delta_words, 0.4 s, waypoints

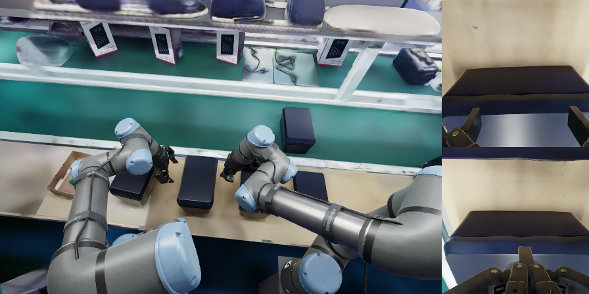R 25 859 456, -37 93 4, -9 0 -100, 0. L -182 874 474, 37 93 -3, 9 0 100, 88. Camera 1022, 1 82 57, 100 -2 0

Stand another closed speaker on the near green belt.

R left 4 down 22 tipaway 0 L right 3 down 21 near 1
